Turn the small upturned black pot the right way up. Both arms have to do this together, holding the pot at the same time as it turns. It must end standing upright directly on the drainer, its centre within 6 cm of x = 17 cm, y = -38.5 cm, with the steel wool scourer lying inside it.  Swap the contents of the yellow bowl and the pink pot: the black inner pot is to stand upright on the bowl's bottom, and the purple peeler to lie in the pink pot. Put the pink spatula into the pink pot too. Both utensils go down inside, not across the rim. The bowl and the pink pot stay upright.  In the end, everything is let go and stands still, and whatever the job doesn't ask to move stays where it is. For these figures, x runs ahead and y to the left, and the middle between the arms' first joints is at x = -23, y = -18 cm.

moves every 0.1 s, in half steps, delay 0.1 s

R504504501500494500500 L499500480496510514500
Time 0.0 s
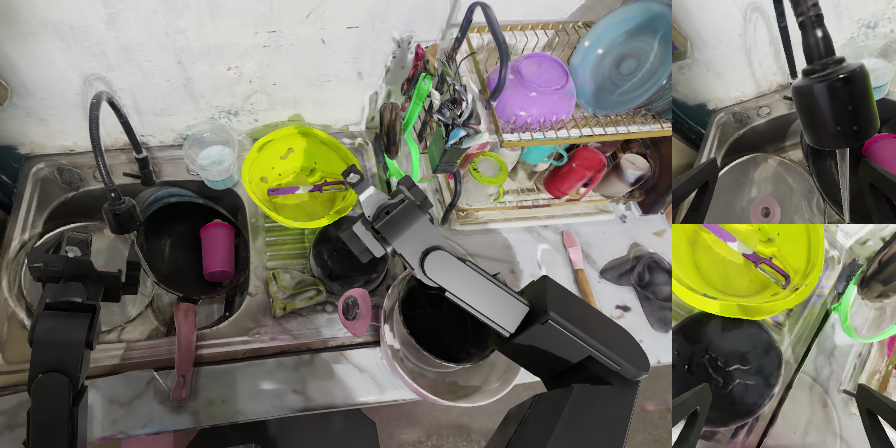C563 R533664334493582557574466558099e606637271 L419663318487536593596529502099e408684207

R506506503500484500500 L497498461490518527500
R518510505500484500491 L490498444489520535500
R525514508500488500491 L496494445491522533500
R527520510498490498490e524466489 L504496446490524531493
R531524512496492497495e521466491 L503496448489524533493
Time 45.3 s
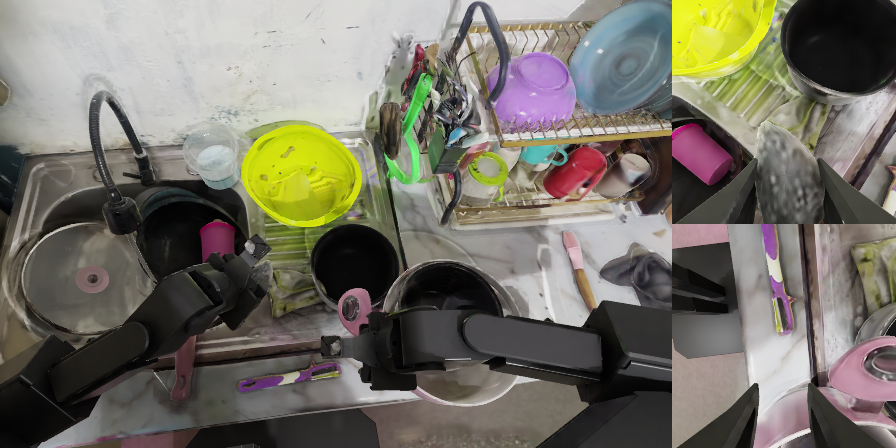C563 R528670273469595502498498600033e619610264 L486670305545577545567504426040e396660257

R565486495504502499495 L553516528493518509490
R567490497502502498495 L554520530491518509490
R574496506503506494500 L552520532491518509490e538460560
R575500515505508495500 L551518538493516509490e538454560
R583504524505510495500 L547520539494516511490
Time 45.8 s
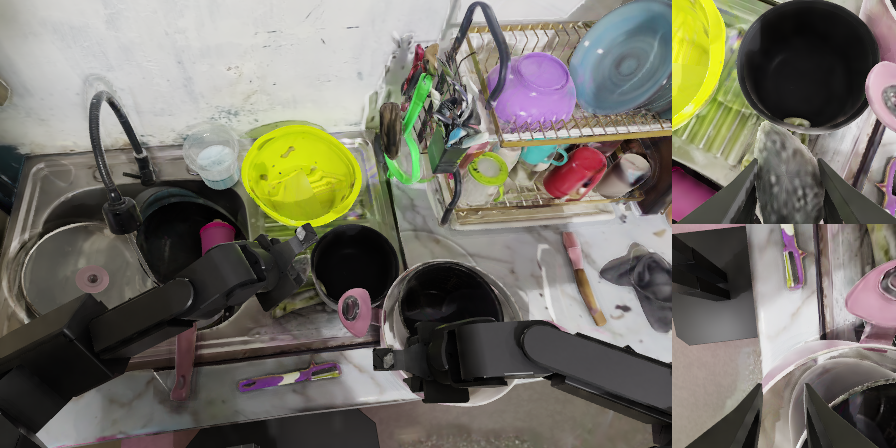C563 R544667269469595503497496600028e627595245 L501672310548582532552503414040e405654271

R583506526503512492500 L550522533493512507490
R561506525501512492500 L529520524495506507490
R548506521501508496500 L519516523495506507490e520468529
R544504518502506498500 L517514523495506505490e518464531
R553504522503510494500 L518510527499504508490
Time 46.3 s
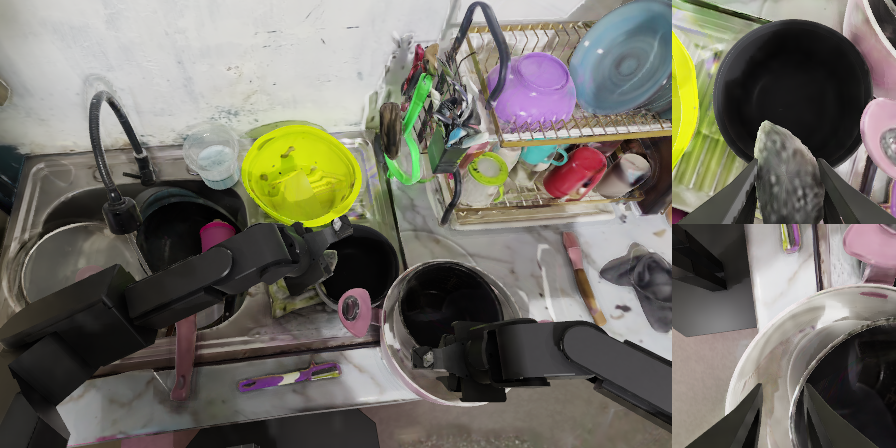C563 R556667270471596504499495600028e629587234 L512674314549584523541501409040e414648279

R546506519501508494500 L518512517497504506490
R538506519503508494500 L514514514495504503490
R532504519503508496500 L506510515495502503490
R530504514501506496500 L503508519497500504490
R530506516501506496500 L506506515497502504490e510474518
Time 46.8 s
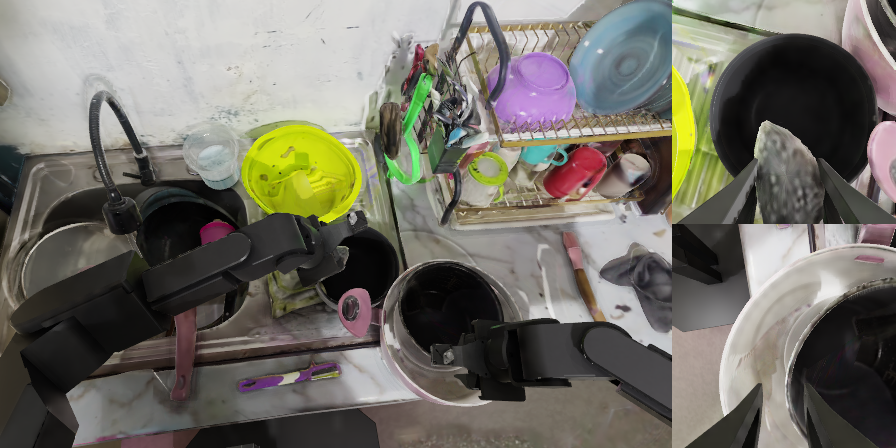C563 R562667271473596506502494600028e629583229 L516676317548585520537501407039e419644283

R532504517503506496500 L508508513497502504490e512474518
R532504517503506496500 L504506517501502506490
R524504516500506498500 L500506512
R518504515 L497508508
R514504514 L495506507
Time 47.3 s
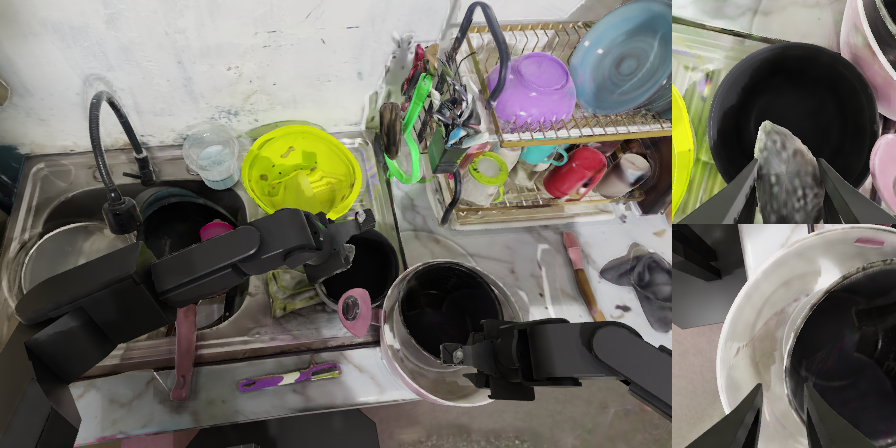C563 R565667271473596506502494600028e629582227 L519676318548586518534501406039e421641285

R514504514 L495504507
R514504514 L495504507
R514504514 L495504507
R511502510 L495502507
R505502507 L497502504
R503500505
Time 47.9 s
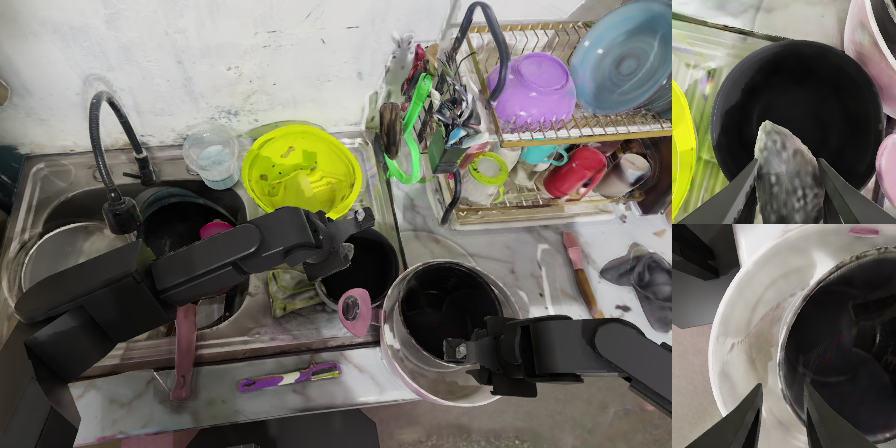C563 R567667272474596507504494600028e629582227 L518676318547587518535501406039e421641286

R502500502
hold
hold
R495520503 L519518511
R489540505 L538536519
R485548492 L546550521
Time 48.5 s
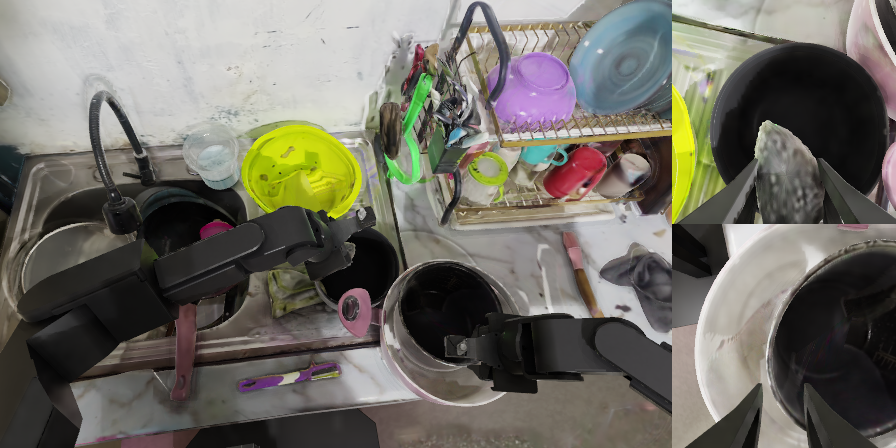C563 R568668275475596511505490599028e629582227 L521678320548586517534500406039e423641286

R485550480490498501500 L544554518
R493532481492500499500 L519542511
R493530481492498501500 L509544505
R491534480492498501500 L510550503
R491536480490498499500 L513550496
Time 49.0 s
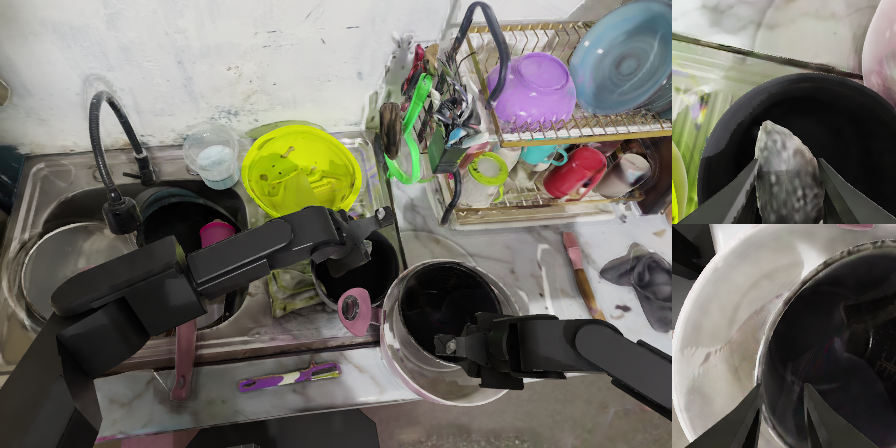C563 R566673276474596512505489599028e629585232 L528686325548586519534501406039e432641287

R500500500500500500500 L500500500500500500490
R500500500500500500500 L500500500
R500498498
R499498494 L498506500
R498498498 L498504498
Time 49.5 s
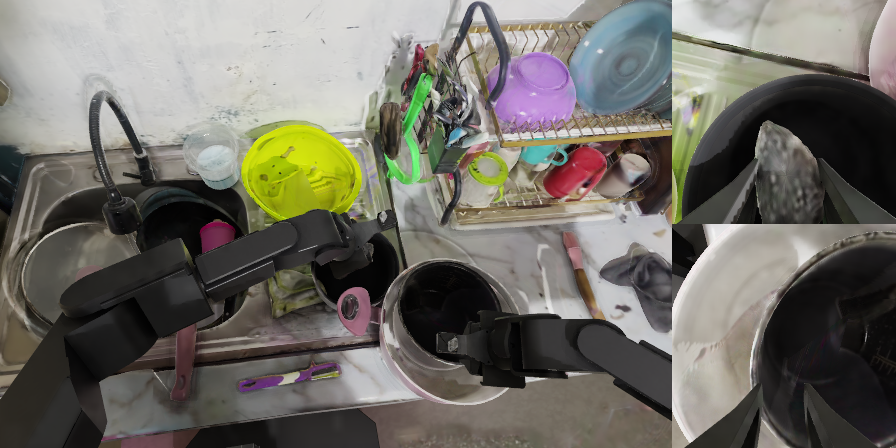C563 R567672277476596513505488599028e629584231 L529689325547586518534501406039e434642287

R496498497 L498504498
R496498497 L496504497
R493496489496500501512 L498512498498500502490
R491494479492498503512 L499520494
R491496475492496503507 L501526494
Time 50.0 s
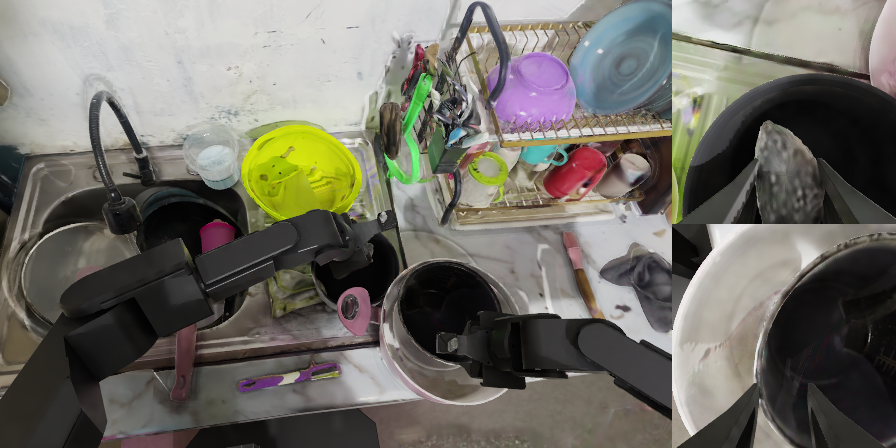C563 R567672276475596511506490599036e629584231 L529689325547586518534501406039e434642287

R491496475492498501500 L503530490
R491504480 L504534486
R488512488 L506532487
R484524488 L508528489496500501490
R480532485495496503500 L508528489
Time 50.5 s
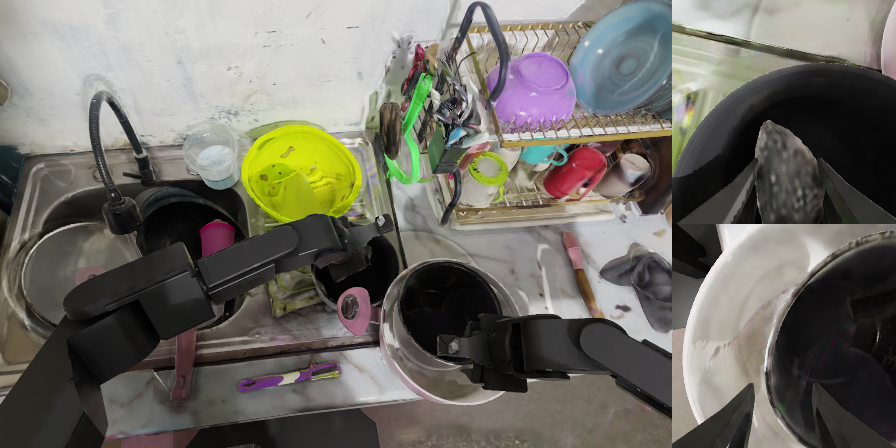C563 R567672275476596510506491599039e629584231 L529694325547586518535501406039e434643286

R481528477493494503500 L506522489
R490528474492496501500 L504522486
R491528480494498501500 L506520489
R487532476490498501500 L508520487
R491526479492498501500 L506518487
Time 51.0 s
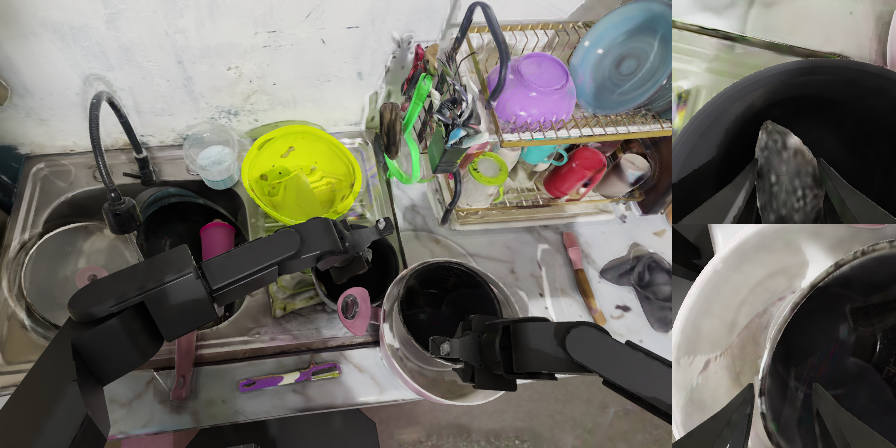C563 R564676276474596511505490599039e629586234 L530696325547587518535501406039e436644286

R493524481492498501491 L508516487
R497526481492498499491 L506518489
R494530483492498501495 L506518487
R494530483492500499500 L506520485
R497524481492500499500 L506516487e506500501
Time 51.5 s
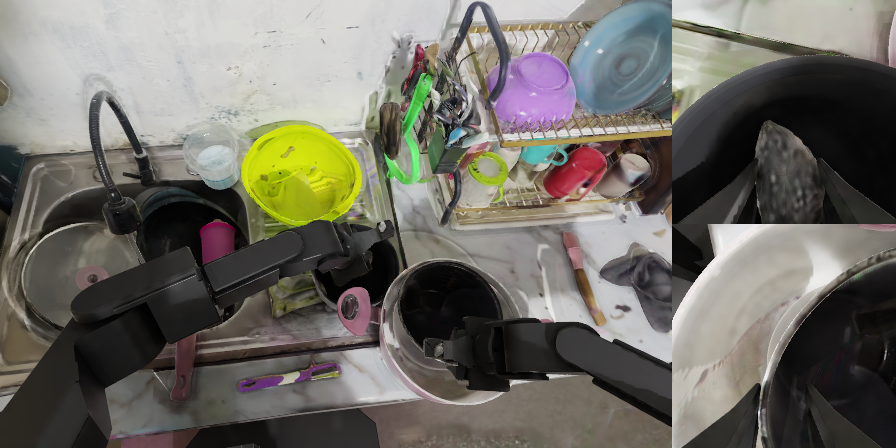C563 R563679276474596510504491599030e629588237 L530698324547587518535501406039e436645286

R495518479494498501500 L506512489e506498501
R499514482494498499470 L503506492498502502523
R501514480492498499470 L502500498498500500523
R498512484494500501485 L504500501498498500517
R498510486494500501495
